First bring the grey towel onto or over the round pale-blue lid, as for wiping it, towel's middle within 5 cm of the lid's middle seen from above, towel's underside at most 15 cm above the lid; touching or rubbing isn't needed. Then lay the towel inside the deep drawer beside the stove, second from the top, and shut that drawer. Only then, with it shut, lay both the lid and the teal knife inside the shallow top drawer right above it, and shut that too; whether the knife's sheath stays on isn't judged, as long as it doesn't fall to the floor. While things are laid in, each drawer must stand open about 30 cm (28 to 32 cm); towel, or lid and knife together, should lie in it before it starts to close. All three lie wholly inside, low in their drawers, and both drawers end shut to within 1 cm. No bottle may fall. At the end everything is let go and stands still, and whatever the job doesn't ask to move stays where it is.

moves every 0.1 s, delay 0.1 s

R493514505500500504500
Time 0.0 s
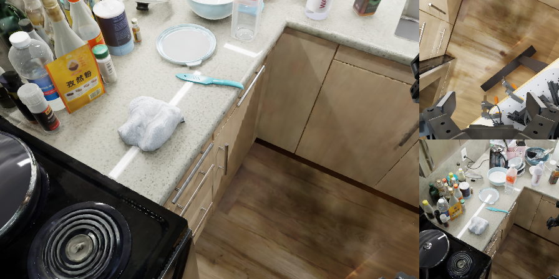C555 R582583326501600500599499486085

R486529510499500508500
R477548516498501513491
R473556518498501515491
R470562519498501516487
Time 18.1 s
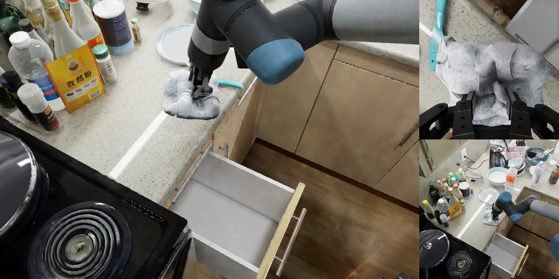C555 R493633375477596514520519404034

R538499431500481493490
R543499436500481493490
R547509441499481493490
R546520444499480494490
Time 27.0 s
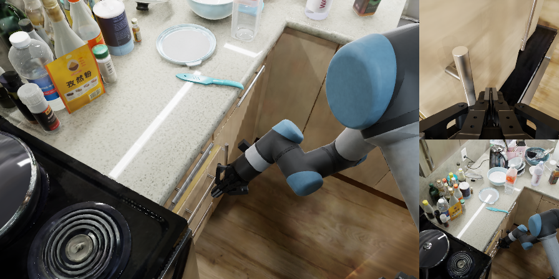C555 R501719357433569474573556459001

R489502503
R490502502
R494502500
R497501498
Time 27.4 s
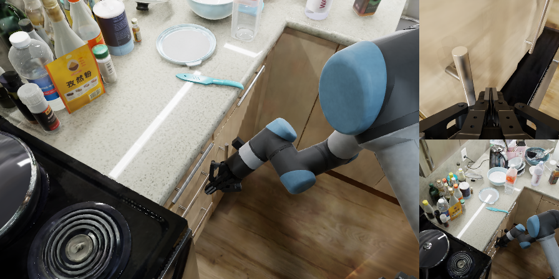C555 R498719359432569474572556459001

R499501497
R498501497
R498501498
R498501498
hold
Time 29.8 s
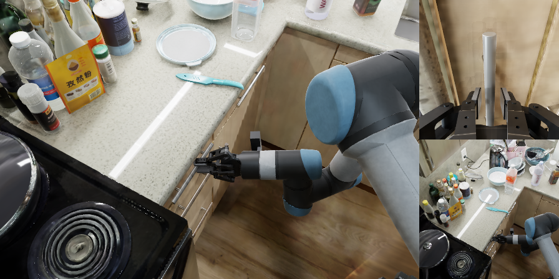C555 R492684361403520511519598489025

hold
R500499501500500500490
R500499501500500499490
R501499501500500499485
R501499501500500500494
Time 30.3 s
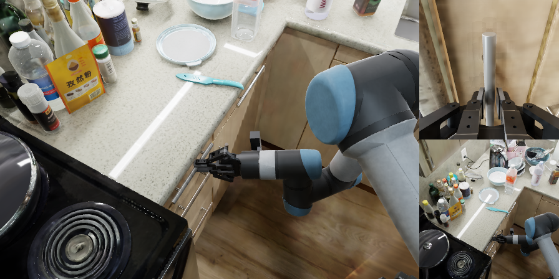C555 R492684361403521511520597489014

R505499498500500499486
R509500496499501498488
R515500492498501496488
R518500491496500494488
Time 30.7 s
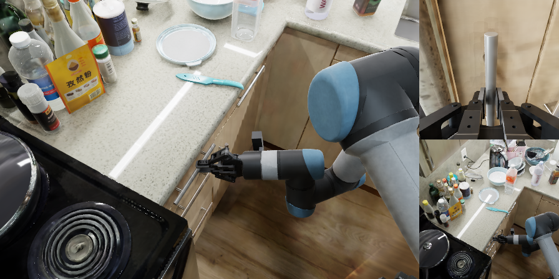C555 R494684359403523511522597488012

R518500491496500494490
R515500493496500494490
R509500496493500488514
R506500497489500481510
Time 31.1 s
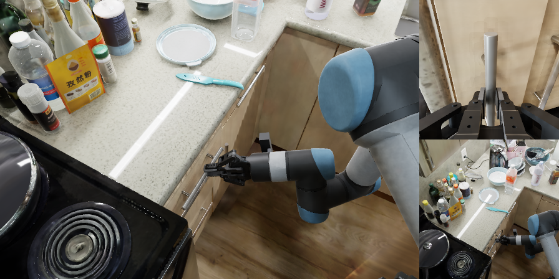C555 R500684356406532509530594483013

R504501499485500473510
R503500500483501471500
R504498499484500470500
R505497498485500472500
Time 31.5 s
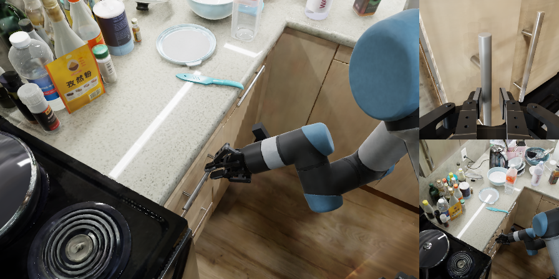C555 R501685356423563500559573465023

R510496494489499479495
R513497492491500484495
R524497486495500491494
R532498481497500493500
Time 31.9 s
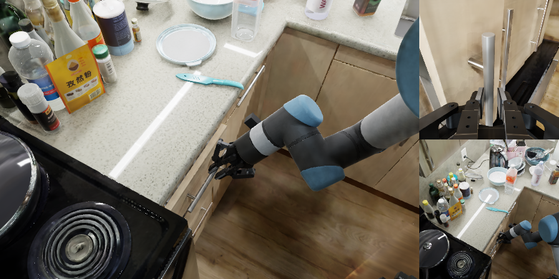C555 R505684354439579491574553458017

R547498473498499497500
R554498469
R563498464
R566498462
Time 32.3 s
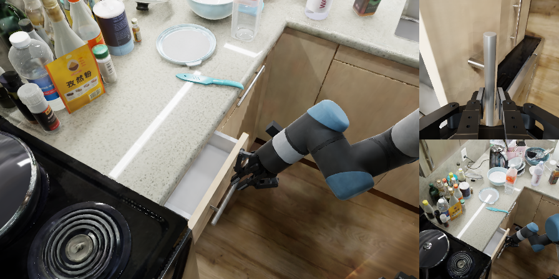C555 R523683343441580489576550458016

R568498461
R568498462
R560498467
R553498471
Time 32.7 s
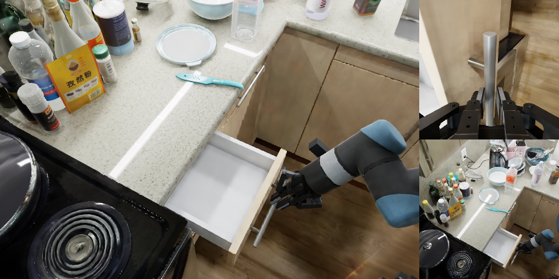C555 R547683330441580489576550458016

R539499479
R530499484
R515499493
R508499497
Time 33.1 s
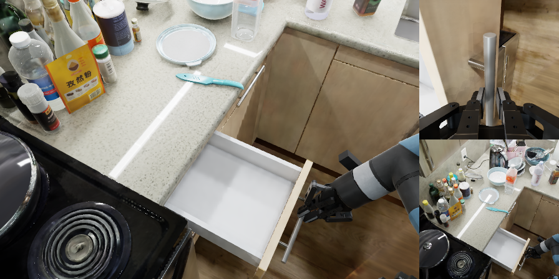C555 R558683324441580489575550458016

hold
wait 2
R509485504
R516472506
R510455521501502497500
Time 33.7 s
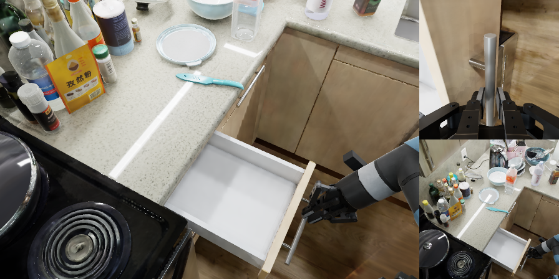C555 R561678325441580489576550458016

R497450533501504494500
R484445546502505492505
R480446548501505492505
R476451552501504492506
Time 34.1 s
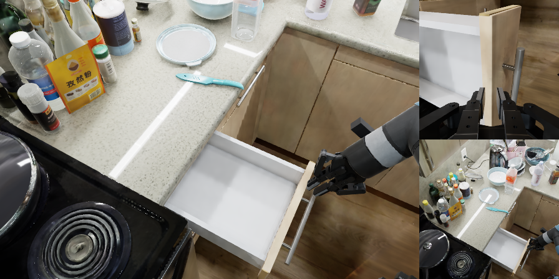C555 R558660338447585493577544454021

R474455554501505491500
R471462557501505491500
R469467559501505492500
R467476562501504492500
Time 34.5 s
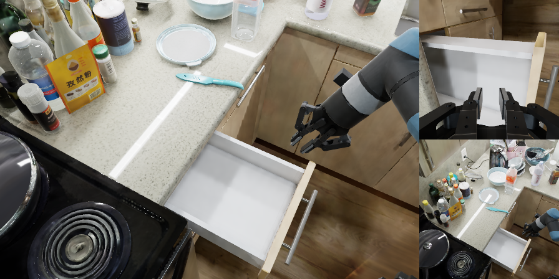C555 R548646358457590497579536450022

R466481563501504492500
R464489564501505492505
R463494564500505492505
R462499564500505492507
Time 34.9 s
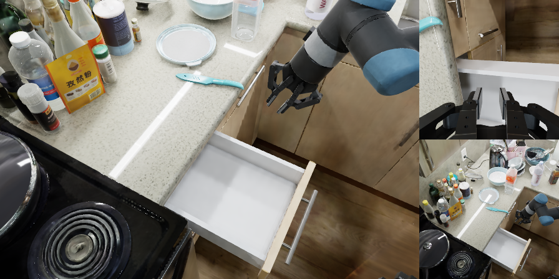C555 R535640382466594501579529446027

R463501564500504492500
R463502564501505492500
R463502565501505492500
R462502564501505492500
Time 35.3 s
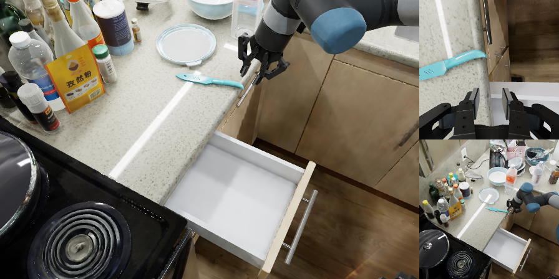C555 R522640405476597504578522441029

R463503564500504492500
R462503564500504492505
R463503564500505491505
R465503558501504492506
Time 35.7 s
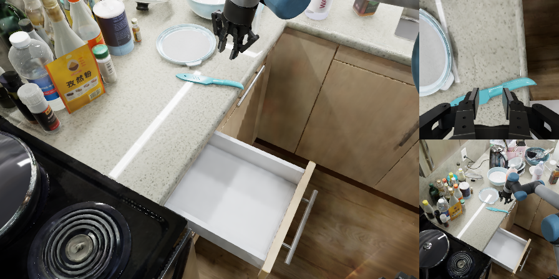C555 R509640428486599506576514437034

R469503552501504493500
R480503530501502496500
R490503512
R498503499
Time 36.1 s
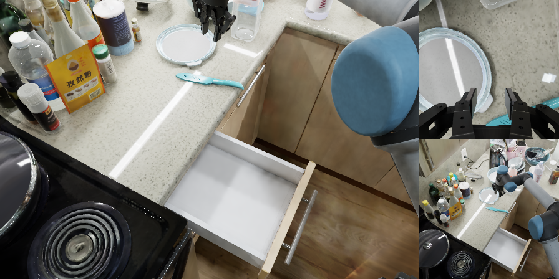C555 R501641442493599507575510434036

R498501499
R498500499
R498501499
hold
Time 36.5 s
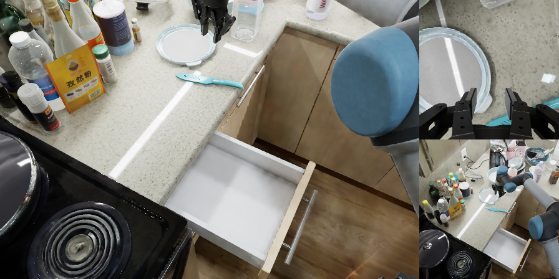C555 R501641441493599507575510434036

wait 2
R496517504
R494535508
R494546508
R496544504
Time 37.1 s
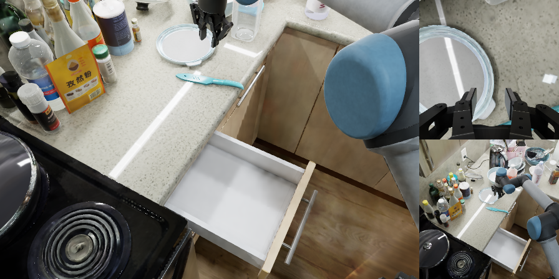C555 R499650443493599508575510434036

R498532501
R499523500
R500511500
R500506499
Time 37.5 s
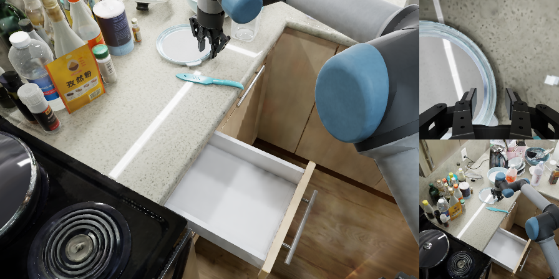C555 R499659444493599508575511434036

R501503499
R501502499
R500502499
R500501500499500501464
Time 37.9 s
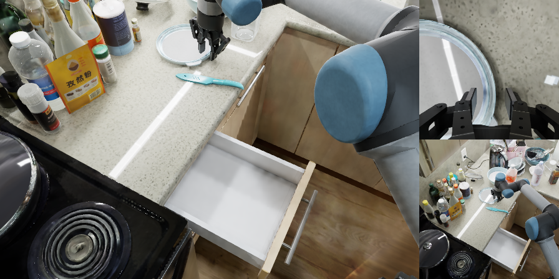C555 R499659444493599508575511434036

R500501500499500501464
R501501500499500500467
R501501500500500499482
R501501500500500500488
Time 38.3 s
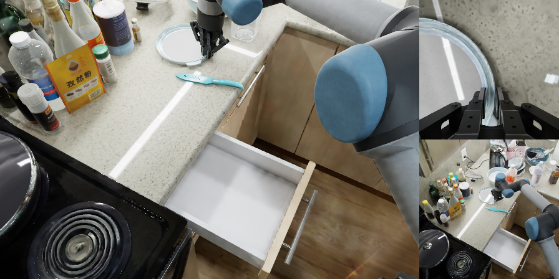C555 R499659444492599507575510434012

R500501500500500500488
R503483495500500500488
R506465490
R511464465500498500490
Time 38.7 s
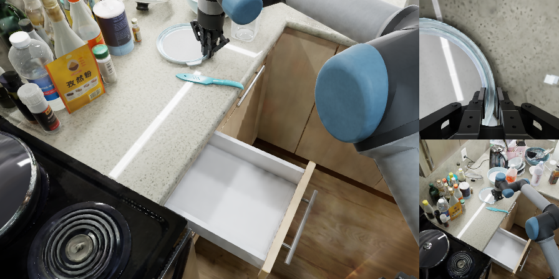C555 R500655442493599507575510434012

R513474444500497501490
R515487426500496501490
R513490426501496501490
R513494425501496501490
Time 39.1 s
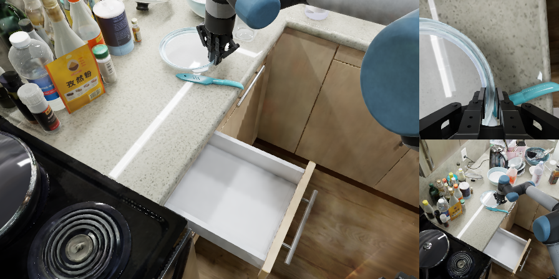C555 R505650420492600506577510437012

R513494425502496501490
R513494425501496501490
R513494425501495501490
R514494426501495501490
